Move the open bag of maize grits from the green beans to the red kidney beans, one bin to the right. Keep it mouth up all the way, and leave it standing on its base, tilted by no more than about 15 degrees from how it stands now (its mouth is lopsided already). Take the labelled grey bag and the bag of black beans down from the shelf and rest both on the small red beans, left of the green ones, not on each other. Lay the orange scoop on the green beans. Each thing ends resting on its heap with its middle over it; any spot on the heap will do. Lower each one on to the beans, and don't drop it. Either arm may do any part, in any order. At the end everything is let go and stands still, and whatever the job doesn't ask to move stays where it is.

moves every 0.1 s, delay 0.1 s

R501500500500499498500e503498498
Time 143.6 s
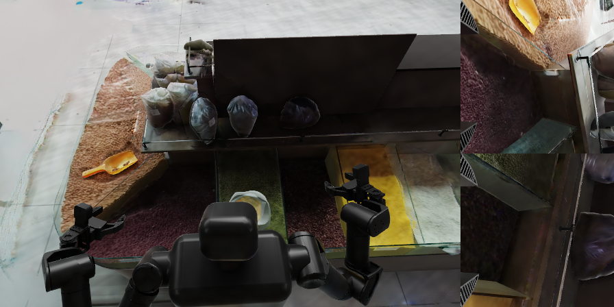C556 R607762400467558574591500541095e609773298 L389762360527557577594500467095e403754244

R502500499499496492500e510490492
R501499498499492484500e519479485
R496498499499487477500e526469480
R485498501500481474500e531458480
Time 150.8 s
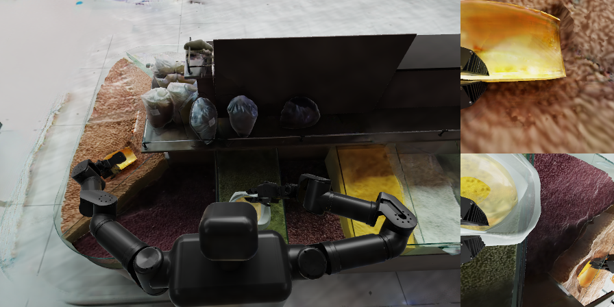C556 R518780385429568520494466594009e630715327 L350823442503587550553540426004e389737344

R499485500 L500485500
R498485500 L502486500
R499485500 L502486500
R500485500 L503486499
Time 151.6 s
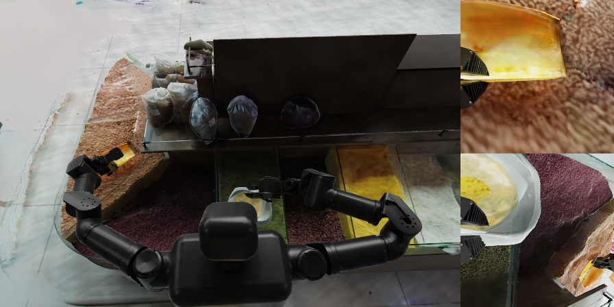C556 R518770385429568520495467594009e630714325 L350812440503587549553540426004e382728337

R500485501 L505487495
R500485501 L505487495
R501485501 L504487495
R501485501 L505487495
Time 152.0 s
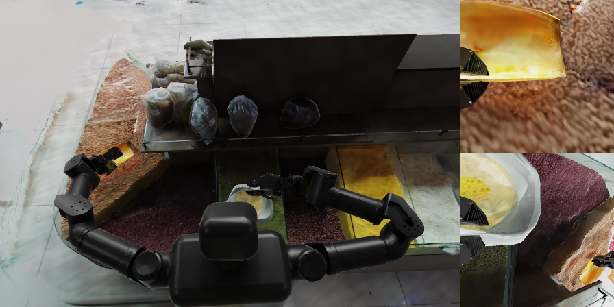C556 R518765386429568520495467594009e630713325 L351808438503587550553541426004e379724333

R501485501 L505488494
R501485501 L505488494
R500490502 L503493496
R500496501 L502497499
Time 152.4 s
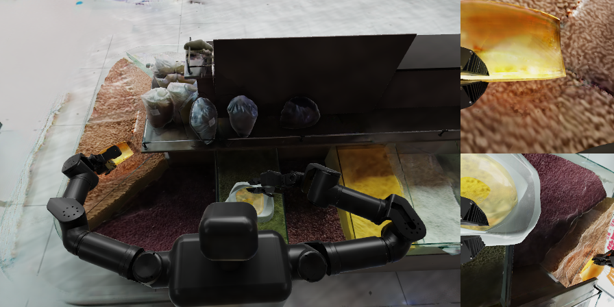C556 R519760386429568520494467594009e631712324 L352802436503587550553541426004e376721328

hold
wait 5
R508497510501502500493e501501497
R531493534502509500493e503505489
R565490562502517499493e506510479
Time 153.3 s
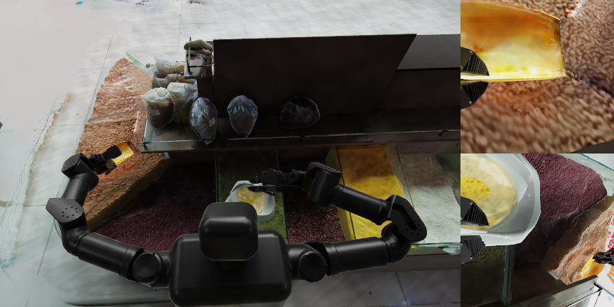C556 R522759389430568522497466594009e631712322 L353802436503587550553541426004e376721327

R600488576502524498493e507513472
R627491571500528498493e506516467
R641496552498529498493e504517465
R636502529496527499493e502516468
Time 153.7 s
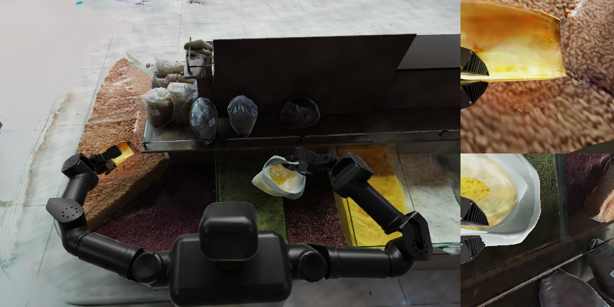C556 R565755415444570544526465590009e633717311 L353802436503587550553541426004e376721327

R611505510495522501493e501512475
R570503501497514501493e500508484
R527500500500505500493e500503494
R503499500
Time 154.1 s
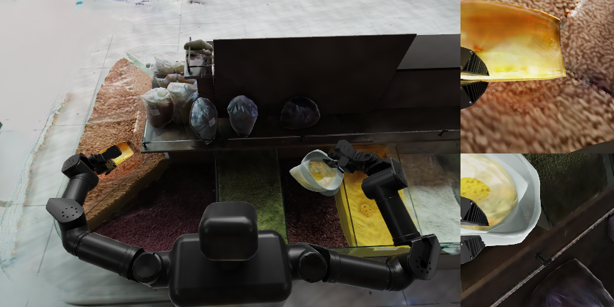C556 R603757419457573553549469582009e634722302 L353802436503587550553541426004e376721327

hold
hold
hold
R499502502e500499502
R498511506500498500493e500497507
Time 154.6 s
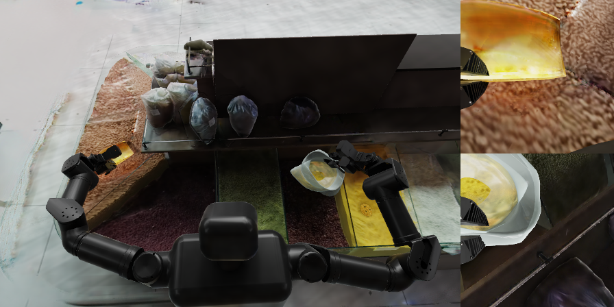C556 R604757419457573554549469581009e634722302 L353802436503587550553541426004e376721327

R497523511499496500493e500494513
R498536514498494500493e500492519
R499545515498493500493e499493524
R500553512498494500493e498495526
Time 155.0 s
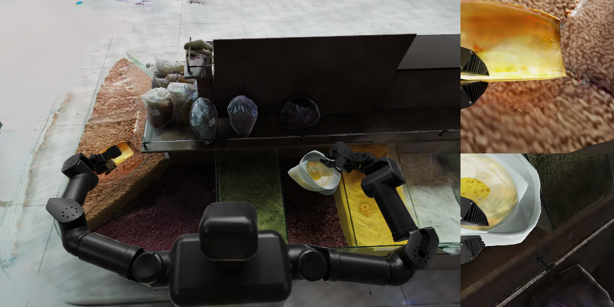C556 R602764424454573551544468584009e634720306 L353802436503587550553541426004e376721327

R500557508498493500493e496497527
R500558504498493500493e495499529
R501555500498494500493e494502528
R502550496498494500493e494504524
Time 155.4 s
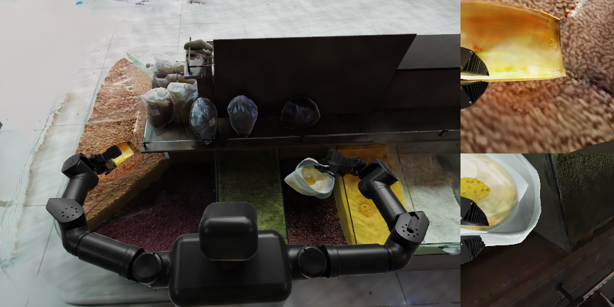C556 R601787428448573545533468589009e632719318 L353802436503587550553541426004e376721327

R502541494499495500493e494505521
R502531494499496500493e495505515
R501520495e497504509
R501508498e499502504
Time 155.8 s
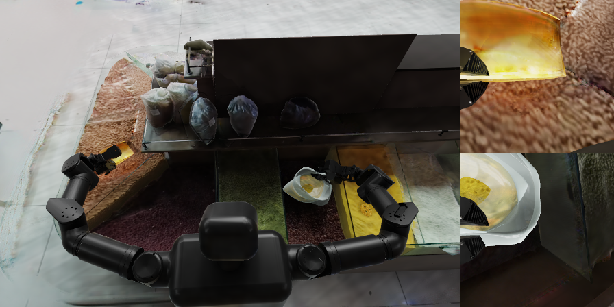C556 R601802426445573540526469591009e630720326 L353802436503587550553541426004e376721327

hold
hold
hold
hold
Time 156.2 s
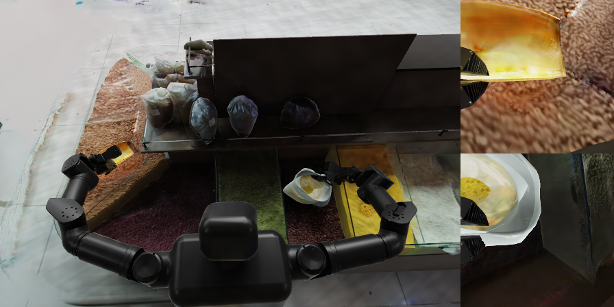C556 R601803426445573540526470592009e630721326 L353802436503587550553541426004e376721327

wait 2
L502500498500500499497e499501497
L508499494500500496497e496502491
L516496488501501492497e493502482
L522490482502501490497e490502473
L525481477502502488497e489501465
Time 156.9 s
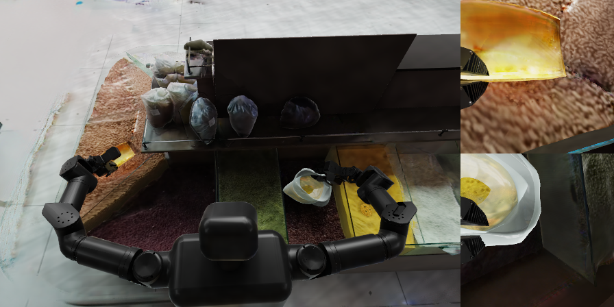C556 R601803426445573540527470592009e630721326 L357801432510586550556537426004e374721322

L528468474503503488497e489499460
L525456470505504491497e491496453
L523445466505505494497e493491449
L522438461505506497497e497486447
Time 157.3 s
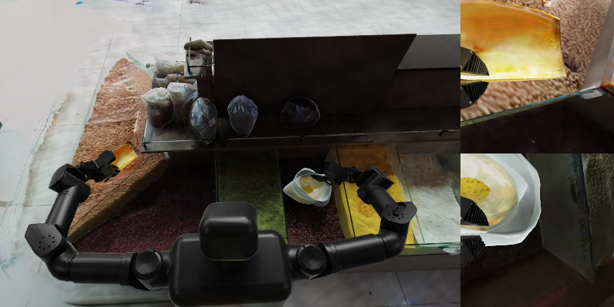C556 R601803426445573540527470592009e630721326 L366787419524582552557531424004e370720304

L522432458505507501497e501480446
L522435453503508506497e506475448
L525441452501509509497e510472452
L527449453499509512497e513470457
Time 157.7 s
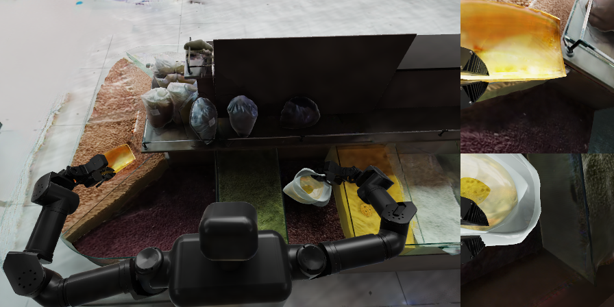C556 R601803426445573540527470592009e630721326 L374761401527580553549537421004e370712283

L527459456497508514497e515469463
L526469460496507513497e516471469
L522479467496506512497e515476476
L516487475496505510497e512481483
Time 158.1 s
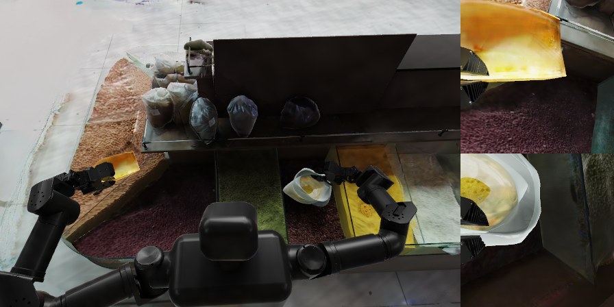C556 R601803426445573540527470592009e630721326 L384746383517586547533540415004e376701269

L510493486498503506497e508488491
L504498495e503495497
L502500499
hold
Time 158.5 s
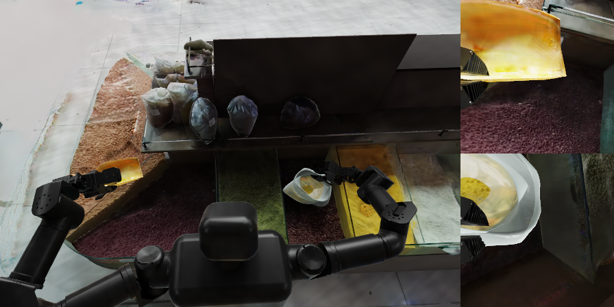C556 R601803426445573540526470592009e630721326 L388743378512589545527540413004e379697265

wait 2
L502501502e498501503
L506505506500502498497e495505507
L514510512500504496497e491511513
L520515518500505494497e487516520
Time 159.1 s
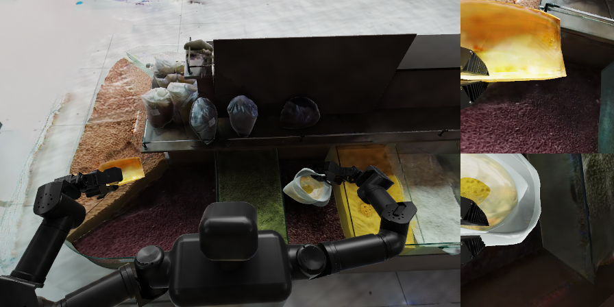C556 R601803426445573540527470592009e630721326 L390745379515588544526540412004e378698267

L529519522501507493497e485520526
L537523526501508492497e485524532
L546525528500510492497e485526540
L556526529499512492497e487526547
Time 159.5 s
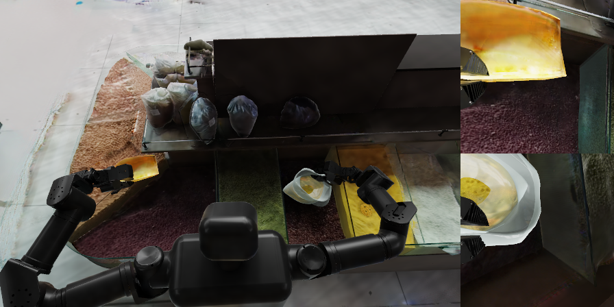C556 R601803426445573540527470592009e630721326 L400751387526586543522538410004e373705275

L564526529499514492497e491526554
L572526526499515493497e495525559
L579525522498516495497e501521563
L585523516498518497497e508517568
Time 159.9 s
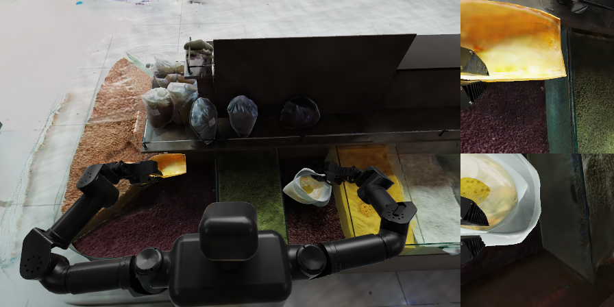C556 R601803426445573540527470592009e630721326 L430764399545583534506535406004e369717300

L588523510499519499497e515514569
L588525502499520501497e522509568
L585524494499520504497e529502567
L580524488500520506497e535497564
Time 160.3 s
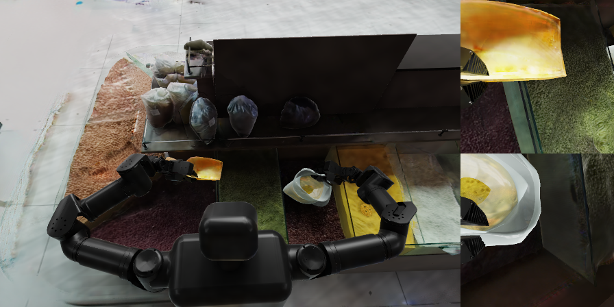C556 R601803426445573540527470592009e630721326 L466773402552583519481533408004e376722327

L574525483501520508497e539493558
L565526479502519510497e543490553
L555526477503518511497e545487546
L546527476504517511497e545485538
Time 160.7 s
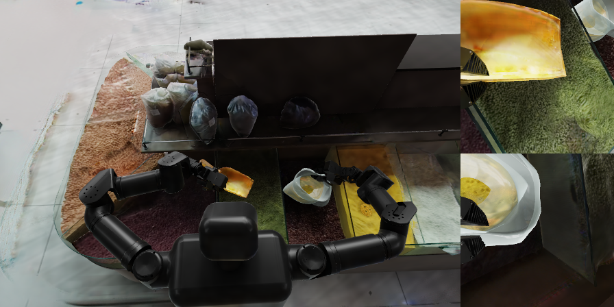C556 R601803426445573540527470592009e630721326 L493782396547588508456531416004e390720349

L536527478505516511497e544484532
L527525480505514511497e542484526
L520522484505512510497e539486520
L514519487505511509497e534488515
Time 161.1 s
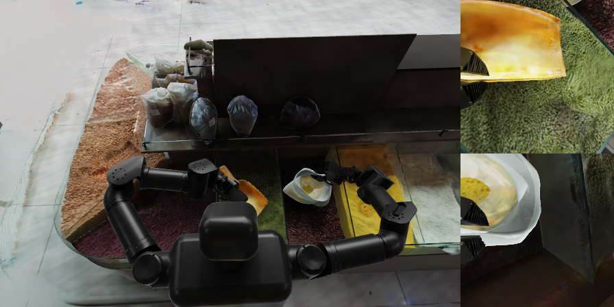C556 R601803426445573540527470592009e630721326 L510794385533594504431527432004e410713363

L509516491504508508497e528490511
L506512495503506506497e521492507
L503507498503503503497e512495504
L501502500e504498501
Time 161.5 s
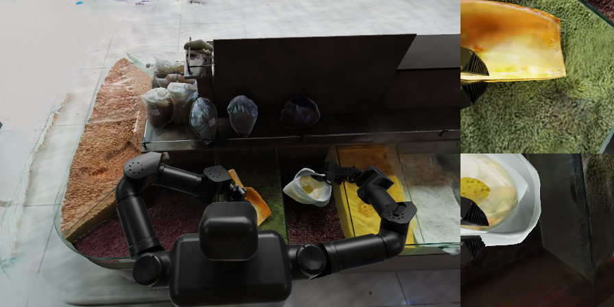C556 R601803426445573540527470592009e630721326 L513800382524597506422523441004e420709367

hold
hold
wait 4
R500504501 L500504500
R500508501 L500507500
